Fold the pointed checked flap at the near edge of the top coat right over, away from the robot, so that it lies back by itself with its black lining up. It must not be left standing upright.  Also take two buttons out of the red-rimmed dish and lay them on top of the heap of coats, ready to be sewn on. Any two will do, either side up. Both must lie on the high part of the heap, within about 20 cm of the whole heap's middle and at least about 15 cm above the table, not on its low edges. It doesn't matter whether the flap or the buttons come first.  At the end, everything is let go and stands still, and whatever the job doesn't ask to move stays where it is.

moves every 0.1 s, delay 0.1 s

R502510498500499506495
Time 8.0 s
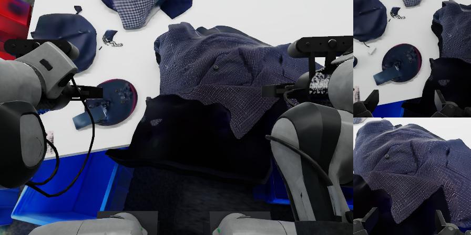C565 R567619323501586551600498502090e550580172 L436621322500587549600501498090e449581171

R504519496501499511495
R506532493501498519487
R505539492503496525491
R504546490504495530482
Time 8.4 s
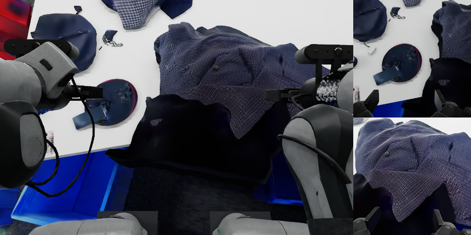C565 R570627322490586550599511502077e553581171 L436621322500587549600501498090e449581171

R503549489505495533489
R502550489505496535480
R503549490505496535489
R504549492505497535480
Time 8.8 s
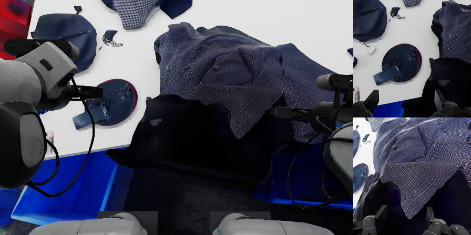C565 R573643317459576551590543507057e562583170 L436621322500587549600501498090e449581171

R507550493504497534490
R508550496503497532482
R508551497501497530491
R505548502500497525487
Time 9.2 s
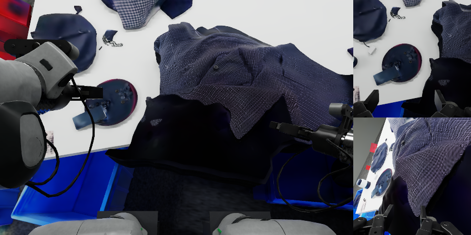C565 R574659314434554553569571513039e576583174 L436621322500587549600501498090e449581171

R502545506499497521494
R495538513499497513494
R489531518499498507500
R486524520e531492535
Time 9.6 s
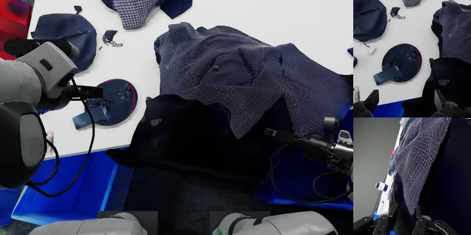C565 R573672316424541551554583514032e592582184 L436621322500587549600501498090e449581171

R485520519e524493531
R491513512
R496508506
R500503502
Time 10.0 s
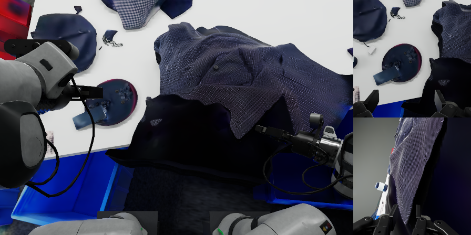C565 R568677320423541549554583514032e599582191 L436621322500587549600501498090e449581171

R503501500
R503500501
R503500501
R502501500
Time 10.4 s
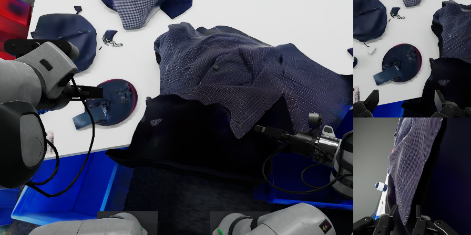C565 R569677320424541550553583514032e599581192 L436621322500587549600501498090e449581171

hold
hold
hold
hold
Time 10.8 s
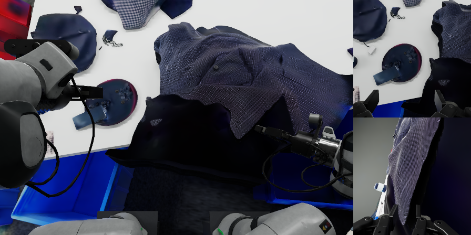C565 R569678320424541550554583514032e599580192 L436621322500587549600501498090e449581171

hold
R500498500
R499498500
R499498500
R499498500
hold
